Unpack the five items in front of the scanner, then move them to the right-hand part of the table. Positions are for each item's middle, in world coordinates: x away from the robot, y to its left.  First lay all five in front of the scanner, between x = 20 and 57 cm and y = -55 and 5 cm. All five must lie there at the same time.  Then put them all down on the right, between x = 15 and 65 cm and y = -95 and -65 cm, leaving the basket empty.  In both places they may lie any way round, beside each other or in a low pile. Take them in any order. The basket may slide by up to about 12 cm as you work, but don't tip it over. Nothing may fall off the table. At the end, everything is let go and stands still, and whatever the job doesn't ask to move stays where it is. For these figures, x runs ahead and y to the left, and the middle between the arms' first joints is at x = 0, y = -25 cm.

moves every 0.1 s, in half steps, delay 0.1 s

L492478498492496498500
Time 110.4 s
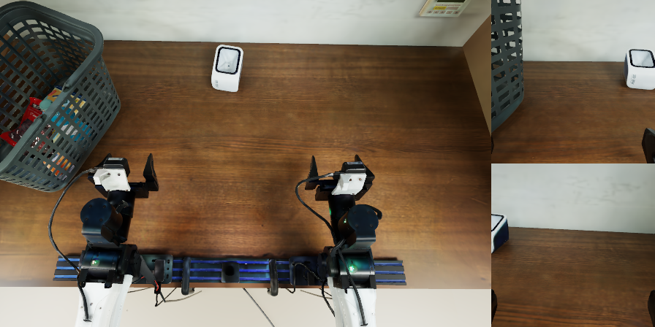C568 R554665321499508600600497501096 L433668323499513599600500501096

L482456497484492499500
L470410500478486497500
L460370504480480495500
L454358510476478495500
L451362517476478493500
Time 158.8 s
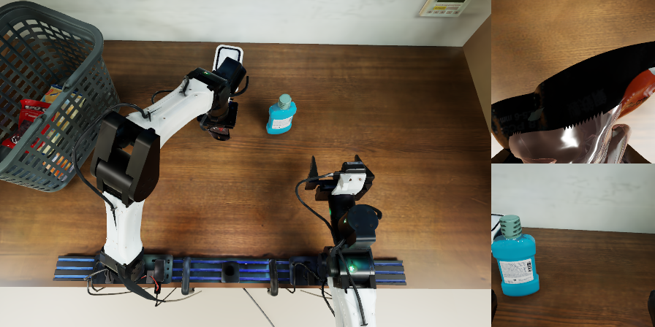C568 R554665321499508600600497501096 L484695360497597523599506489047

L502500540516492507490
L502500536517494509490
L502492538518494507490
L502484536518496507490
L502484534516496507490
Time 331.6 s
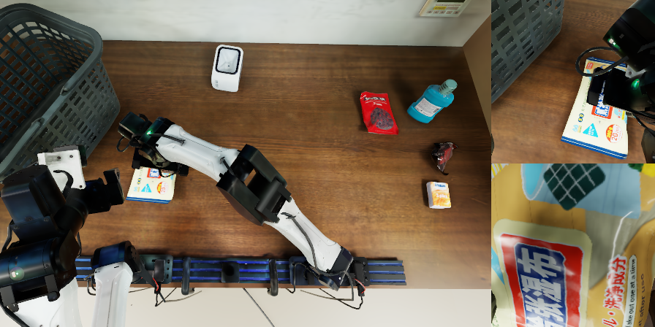C568 R441705328477597510597524492095 L424648303486567573598500518096

R510518499500500494491
R510518499500502494491
R512518499500502494491
R512518499500502494491
R512520499500502494491
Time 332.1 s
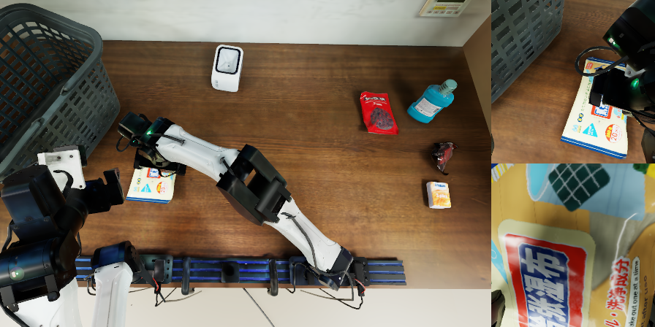C568 R441705329476596510597525493083 L424648303486567573598500518096

R512520499498502494491
R512518499498502494491
R510518499500502494491
R510516499500502494495
R510516499500502494495
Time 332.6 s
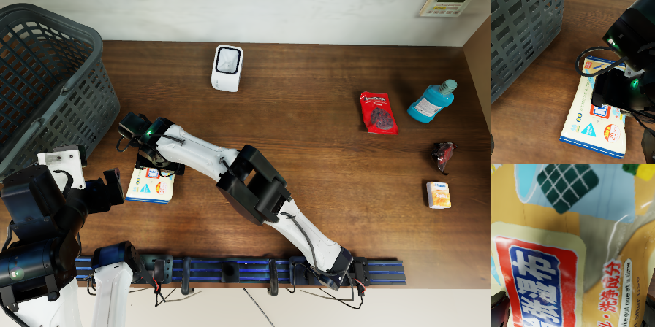C568 R441705329476597511597524493077 L424648303486567573598500518096

R510516499500502494495
R510516499500502494505
R510516499500502494500
R510516499498502494500
R510516499498502494500
R508516500
R508516500
R508516500
R512488501498500498500
R516460501496498500500
R553436513492494502500
R583416524490490507500
R598410533492490508500
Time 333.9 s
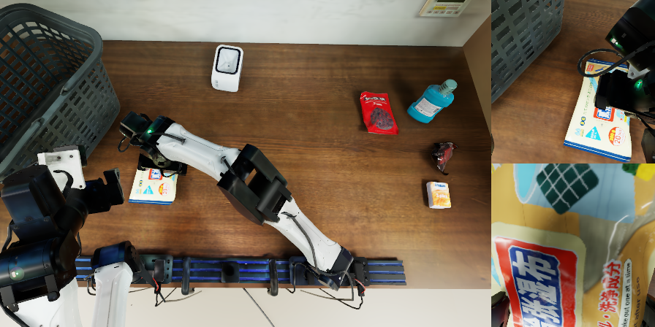C568 R445705327479598505598521495077 L424648303486567573598500518096

R594404541497494512500
R576400538501494516500
R543400524505494518500
R539398520507494520500
R549398521507494520500
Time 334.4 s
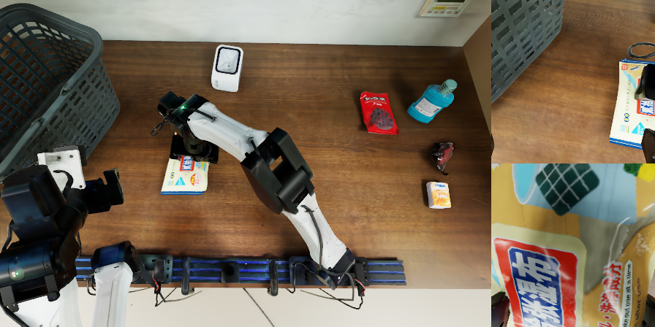C568 R466702333485599496599514495077 L424648303486567573598500518096

R563398523507494520500
R547402526509498520500
R549406525509498520500
R555410519509496518500
R565412517507496518500
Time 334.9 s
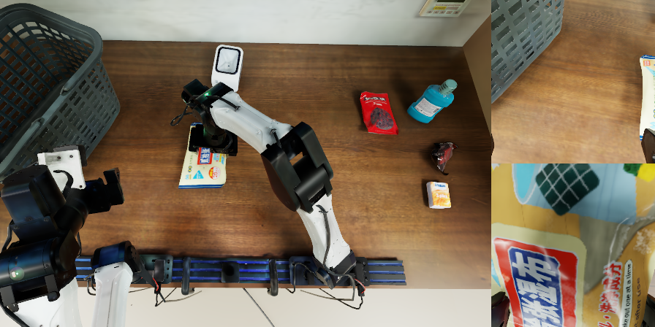C568 R479698336485599493599515496077 L424648303486567573598500518096

R549414517509498518500
R551414519511498519500
R557418515511496517500
R569418512511496517500
R553422515513498517500
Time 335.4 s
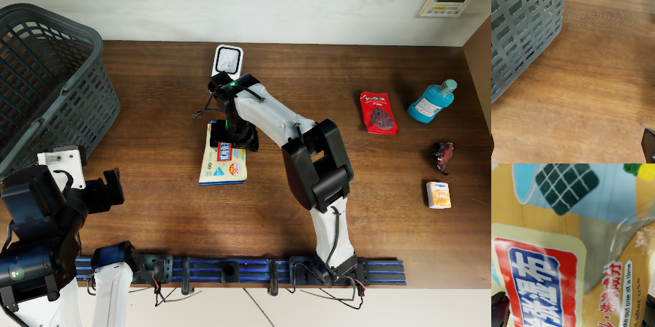C568 R493695337485598489599515496077 L424648303486567573598500518096

R555424513513498517500
R559426509513498515500
R570426506511498515500
R553428511513498515500
R555430511515498515500
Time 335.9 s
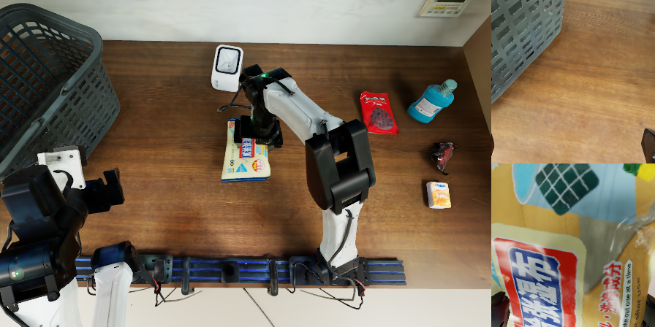C568 R510692339484598487599515495077 L424648303486567573598500518096

R558434507515498515500
R572434502515498513500
R554436505515500513500
R554438503517498513500
R562440501517498511500
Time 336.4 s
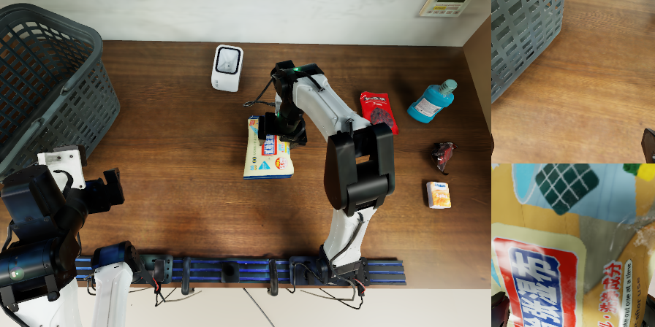C568 R523690339483598487599516495077 L424648303486567573598500518096

R574440498517498511500
R558440503517500511500
R556442501519498509500
R562444497519498509500
R574446492518498507500
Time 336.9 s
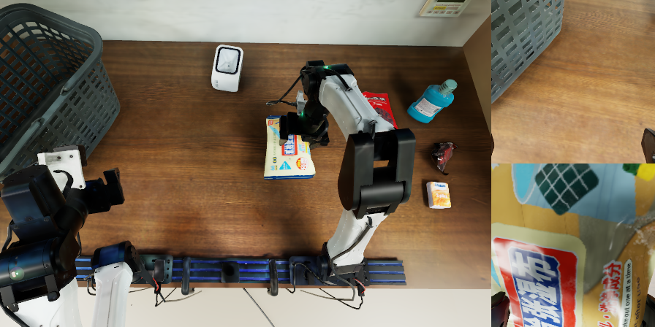C568 R537689338481597486598518494077 L424648303486567573598500518096

R560446499518500507500
R560448497518498505500
R566450493518498505500
R577450488520500505500
R562450493520500503500
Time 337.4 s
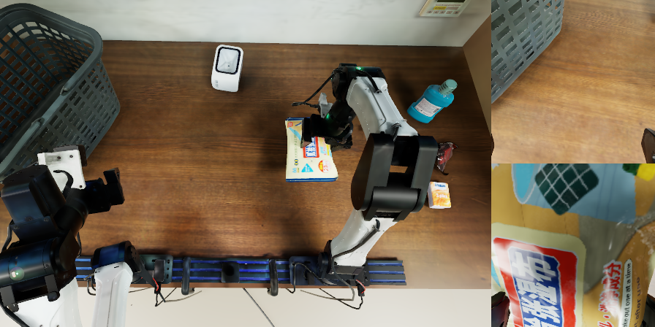C568 R553688335479597487598520493077 L424648303486567573598500518096

R560452491520498501500
R565454489520498501500
R577456484520500501500
R561454489520500501500
R559456487520498499500
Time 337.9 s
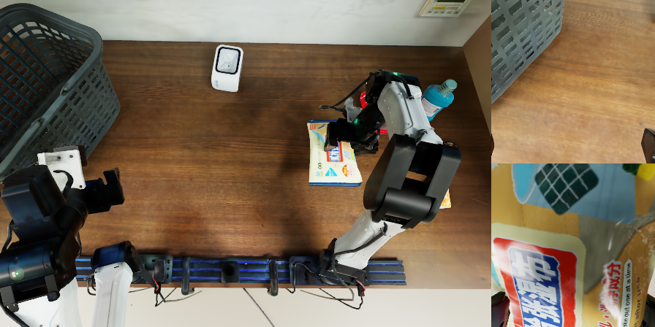C568 R568687332478597489597521491077 L424648303486567573598500518096

R563456485520498499500
R575458480522500499500
R561458485520500499500
R559462485520498497500
R563464485520498497500
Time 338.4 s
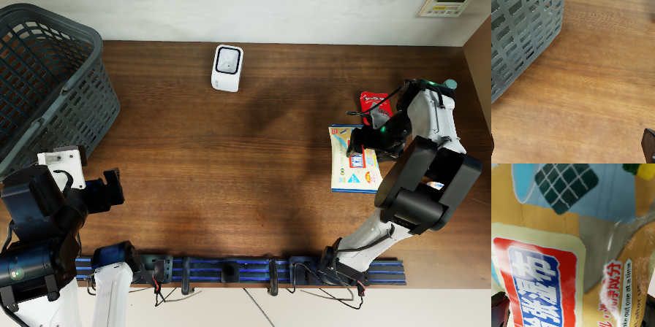C568 R580688328477597491597522490077 L424648303486567573598500518096

R577468480522500497500
R561468487520500495500
R562474491520498495500
R568480492520498495500
R580486490520500497500
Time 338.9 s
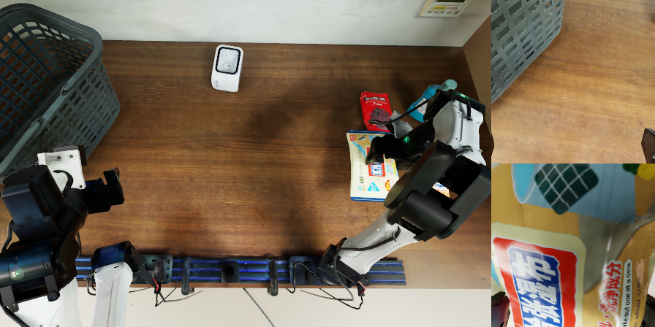C568 R593688323477597495597523491077 L424648303486567573598500518096

R568484496520500495500
R568488504522498495500
R575492508524498493500
R580498506524500495500
R566490506522500495500
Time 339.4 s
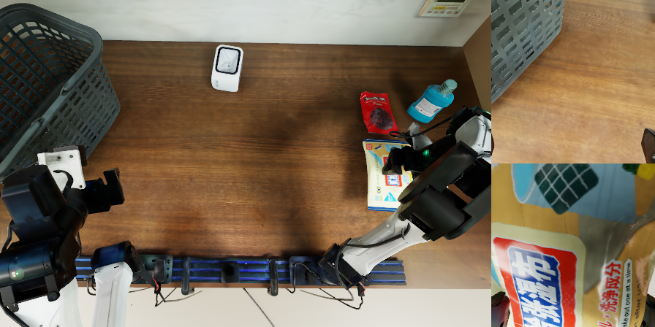C568 R607695317475597498596525490077 L424648303486567573598500518096

R549492517522500495500
R537492524524498495500
R533496526522500495500
R527494521520502497500
R523490519520502497500
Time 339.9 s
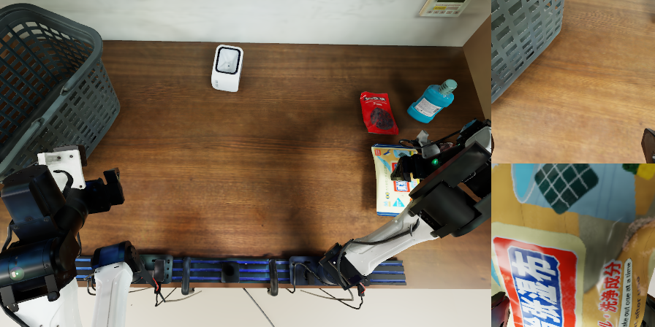C568 R613700317475597501597525492077 L424648303486567573598500518096

R519486519518504499500
R517486517518504499500
R515486517516504499500
R515486517516504499500
R515486515516504499500
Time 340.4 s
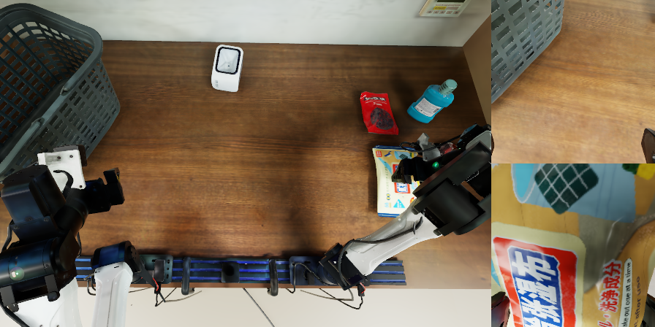C568 R615704317474597503596526493077 L424648303486567573598500518096

R515480515516504497500
R513474515516504497500
R509472516514504497500
R509472516514504497500
R509472516514504497500
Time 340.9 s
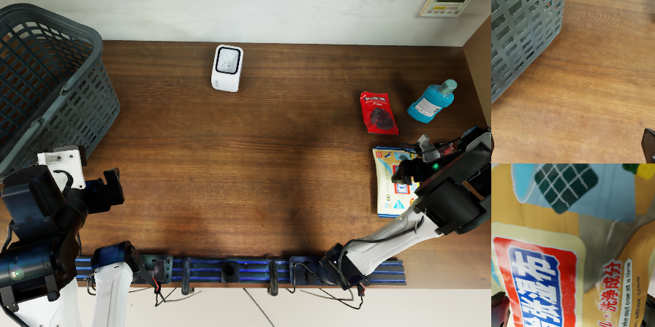C568 R616705317474596503596526494077 L424648303486567573598500518096

R511472515514504497500
R509474514514504497500
R509474514512502495500
R507476512508502496500
R506478508506500494500
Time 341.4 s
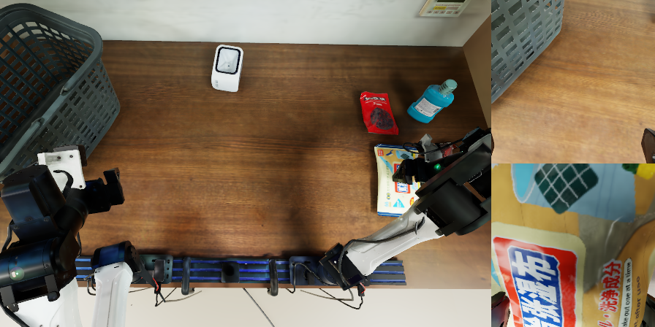C568 R616704318473596508596528493077 L424648303486567573598500518096

R506482508504500494500
R504490504
R502496502
hold
hold
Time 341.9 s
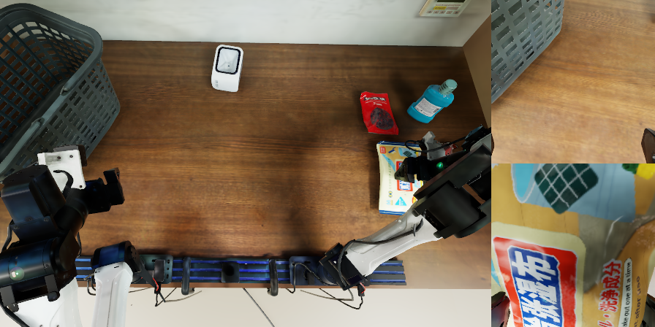C568 R617702319475596510596526493077 L424648303486567573598500518096

R502500502500500500520
R502500502500500500520
R502500502500500500511
hold
hold
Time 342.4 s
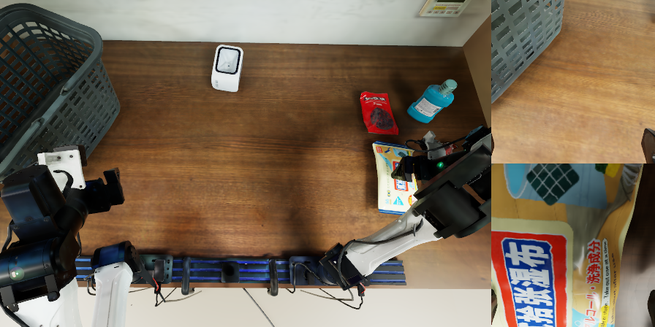C568 R617702319475596510596526494096 L424648303486567573598500518096

hold
R498504496
R498504496
R498504496
R498504498
R498504498
R500504498
R498504496
R500504498
R498504498
R498504498
R500504498
R500504498
R500504498
R498504498
R498504498
R498504498
R500504498
R500504498
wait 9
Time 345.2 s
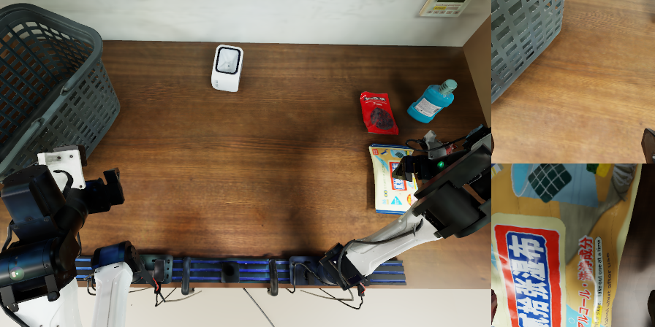C568 R617702319475596510596526494096 L424648303486567573598500518096

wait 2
R502472500502502496500
R504446500502502494500
R488412505513506481500
R479380517526510467500
R453384519528512470500
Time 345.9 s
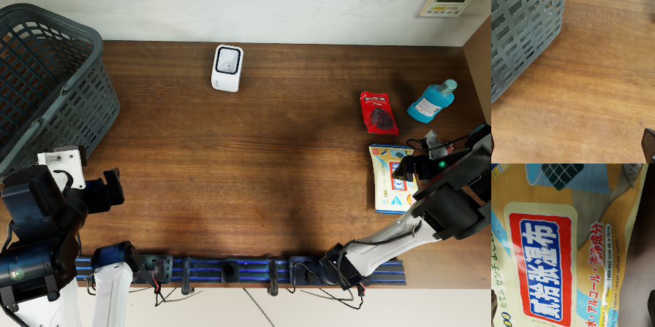C568 R616697318477597511597523493096 L424648303486567573598500518096

R427414520523510481500
R413452517518508493500
R428474510512508499500
R428470510516508501500
R423466512520508501500
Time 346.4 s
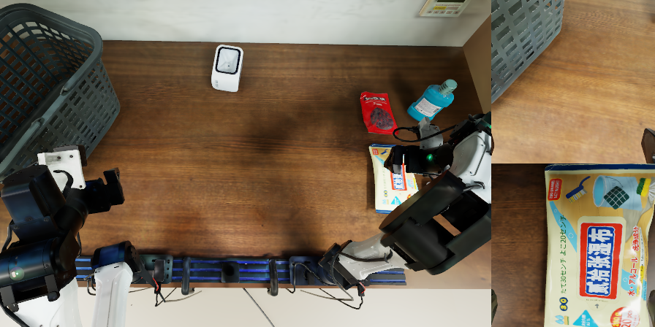C568 R604683321491597524599511492096 L424648303486567573598500518096

R406462511522506501500
R427466512520506501500
R426470508520506503500
R420476506520506505500
R404474503522504507500
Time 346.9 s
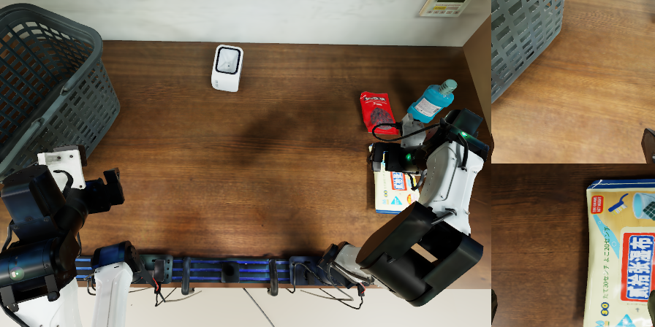C568 R590678323494594534599510492096 L424648303486567573598500518096

R424474504518506507500
R424476500518506507500
R420480498521506509500
R407478493524504509500
R428480494521504509500
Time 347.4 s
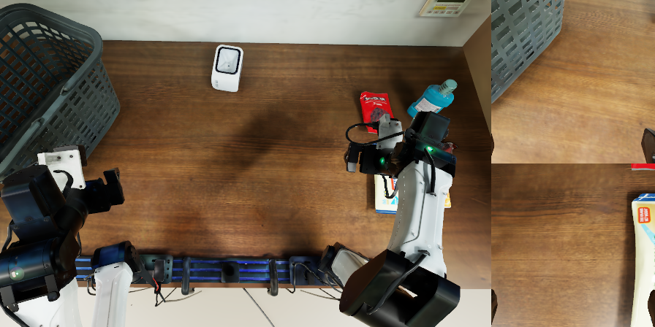C568 R575674323493589545599511494096 L424648303486567573598500518096

R427482490521504511500
R423486488523504511500
R411482483525502513500
R435484485521506511500
R439486481521506513500
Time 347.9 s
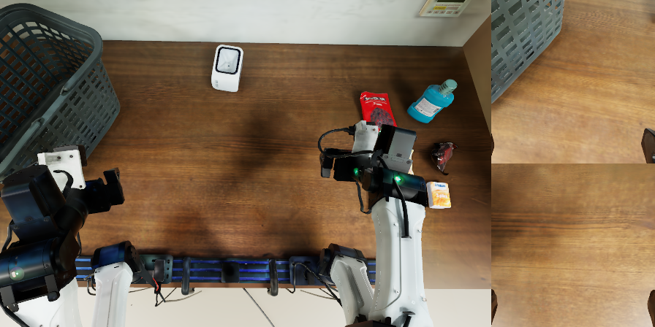C568 R556670322487579560599516501096 L424648303486567573598500518096

R439490479521506513500
R437488477523504513500
R453490482519506511500
R467494484517508511500
R475500485513506511500
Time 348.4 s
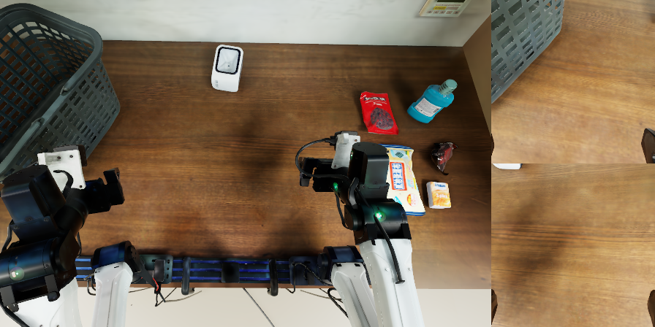C568 R544666318480568571597522507096 L424648303486567573598500518096

R479498487513506511500
R481496489513504509500
R483498491510504507500
R487498491510504507500
R488498493510504505500
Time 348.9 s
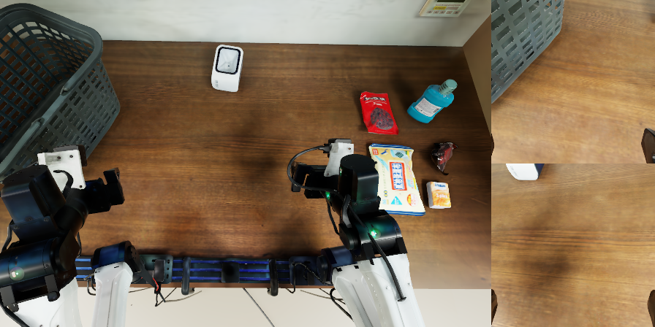C568 R540665316476562575596526509096 L424648303486567573598500518096

R487498491510504505500
R490498493508504506500
R498500496506504506500
R502500500504504504500
hold
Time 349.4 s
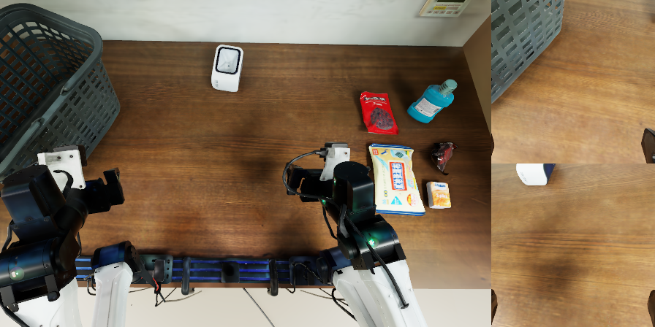C568 R537665315474558577595528510096 L424648303486567573598500518096

hold
hold
hold
hold
hold
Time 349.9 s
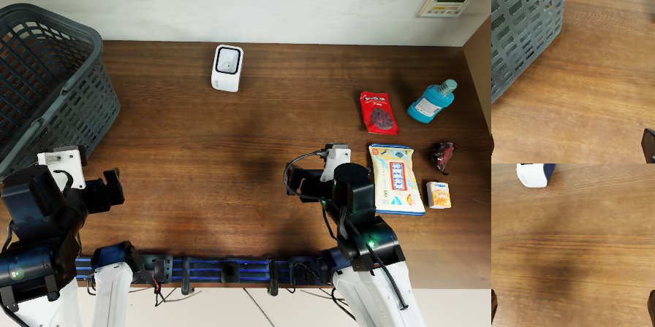C568 R537665315475557578595529510096 L424648303486567573598500518096

hold
hold
hold
hold
hold
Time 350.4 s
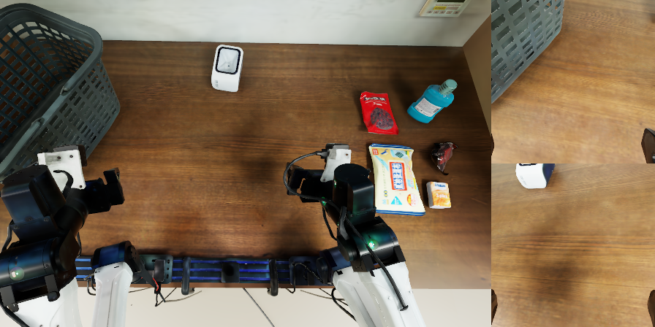C568 R537665315475557578595529509096 L424648303486567573598500518096

hold
hold
hold
hold
hold
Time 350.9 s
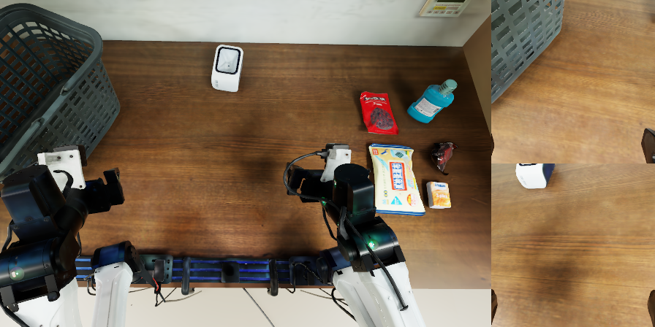C568 R537665315475557578595529509096 L424648303486567573598500518096

done
